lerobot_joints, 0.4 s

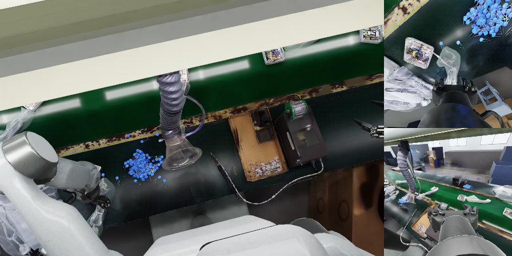R joints 55 -42 -66 94 38 -27 -80, 292 -570 382, 70 41 -58, 48 -87 -4, 89. L joints 134 68 -23 -105 -128 22 -1, 214 384 49, -31 17 -94, -47 -88 0, 60. Camera 171 12 1235, 22 -5 -97, -24 -97 0
{"right_j1.pos": 55.0, "right_j2.pos": -42.2, "right_j3.pos": -66.4, "right_j4.pos": 94.0, "right_j5.pos": 37.8, "right_j6.pos": -26.7, "right_j7.pos": -79.7, "right_grip.pos": 100, "left_j1.pos": 133.6, "left_j2.pos": 68.4, "left_j3.pos": -23.2, "left_j4.pos": -104.8, "left_j5.pos": -128.2, "left_j6.pos": 22.2, "left_j7.pos": -0.9, "left_grip.pos": 67}

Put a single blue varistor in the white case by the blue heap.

{"right_j1.pos": 55.0, "right_j2.pos": -42.2, "right_j3.pos": -66.4, "right_j4.pos": 94.0, "right_j5.pos": 37.8, "right_j6.pos": -26.7, "right_j7.pos": -79.7, "right_grip.pos": 100, "left_j1.pos": 125.8, "left_j2.pos": 61.7, "left_j3.pos": -24.1, "left_j4.pos": -109.3, "left_j5.pos": -145.8, "left_j6.pos": 14.8, "left_j7.pos": -7.3, "left_grip.pos": 38}
